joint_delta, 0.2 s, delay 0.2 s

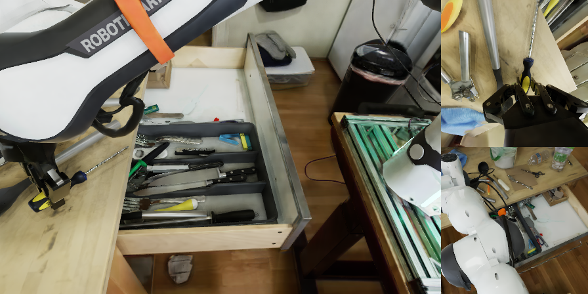R joints 6 50 2 -71 7 127 -49, 774 134 244, 10 15 -98, -80 61 1, 29. Camera 501 367 666, -4 -65 -76, -100 -1 6

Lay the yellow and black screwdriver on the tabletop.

R501521505515504518497471
